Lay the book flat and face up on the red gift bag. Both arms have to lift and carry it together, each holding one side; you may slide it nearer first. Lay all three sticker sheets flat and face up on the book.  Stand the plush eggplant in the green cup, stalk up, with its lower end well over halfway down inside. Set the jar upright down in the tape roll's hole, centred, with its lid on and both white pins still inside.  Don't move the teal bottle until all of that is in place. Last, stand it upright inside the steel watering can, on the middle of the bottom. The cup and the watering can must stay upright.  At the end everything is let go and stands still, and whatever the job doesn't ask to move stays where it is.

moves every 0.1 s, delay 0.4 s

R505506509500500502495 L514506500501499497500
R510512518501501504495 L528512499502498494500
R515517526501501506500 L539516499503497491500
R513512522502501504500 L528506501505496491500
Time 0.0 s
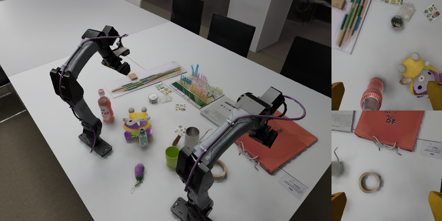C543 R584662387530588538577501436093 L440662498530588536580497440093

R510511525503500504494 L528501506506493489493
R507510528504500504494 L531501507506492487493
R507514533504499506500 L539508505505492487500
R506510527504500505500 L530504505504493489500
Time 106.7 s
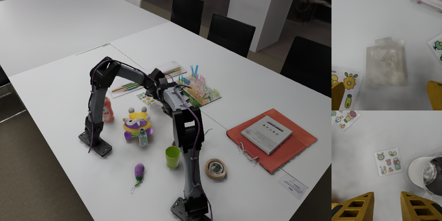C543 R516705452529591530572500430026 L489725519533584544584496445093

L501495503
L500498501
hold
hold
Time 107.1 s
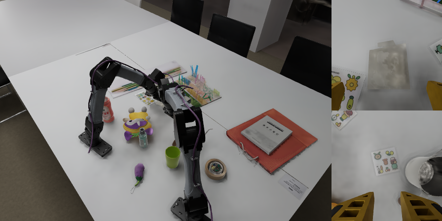C543 R517705451529591529572499431026 L489724520532582548585498447093

hold
L504511503
L507520506
L509526508
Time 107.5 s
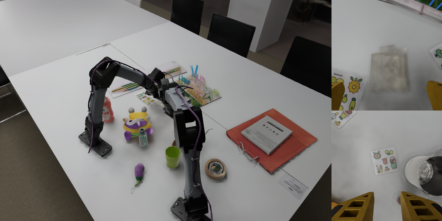C543 R517705451529591529572499431026 L490723521532580550585498447093

L509533508
L508534507498501503500
L508528507
L507522507
L507519506
L506519506
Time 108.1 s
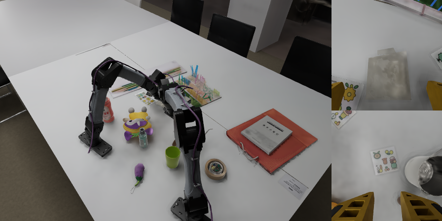C543 R517705451529591529572499431026 L491727522533580550585498447093

L505521505
L503523503
L502522502
L501520502
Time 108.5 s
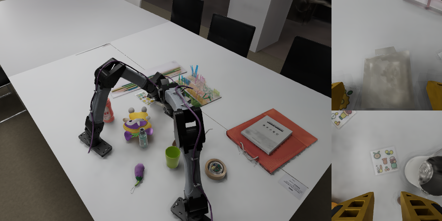C543 R517705451529591529572499431026 L492731523533580550585498447093

L500519501498501502500
L499519500498501503500
L499520500497501503500
L498520499497501503500
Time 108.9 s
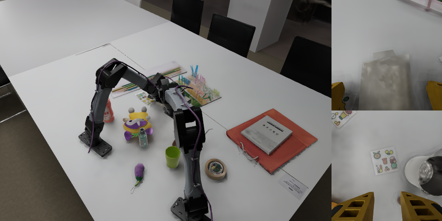C543 R517705451529591529572499431026 L493732524534579551585498447093

L498517499497501503500
L500508500
L501505499
L501505499
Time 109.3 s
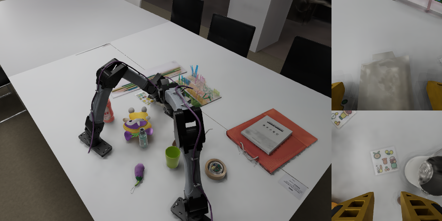C543 R517705451529591529572499431026 L494732524534579551585498447093

L501504498
L499504498
L499504497
L498504497
